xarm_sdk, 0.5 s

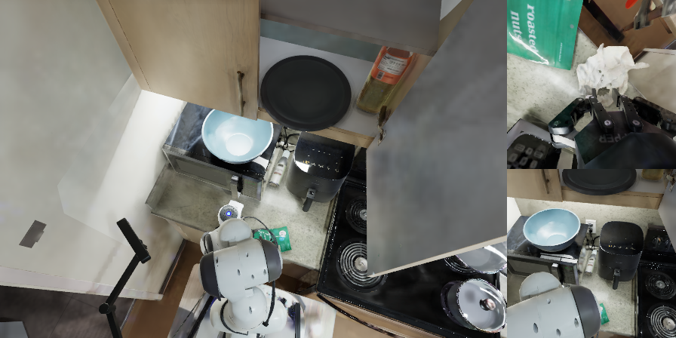R 337 192 31, 8 7 -99, -65 76 0, 37. Camera 17 -13 1474, 41 11 -91, 27 -96 0
arm.set_servo_cartesian([336.8, 192.0, 31.1, 179.9, 6.4, -139.7])
arm.set_gripper_position(351)

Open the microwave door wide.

arm.set_servo_cartesian([340.0, 188.0, 92.2, 170.7, 13.0, -142.4])
arm.set_gripper_position(0)
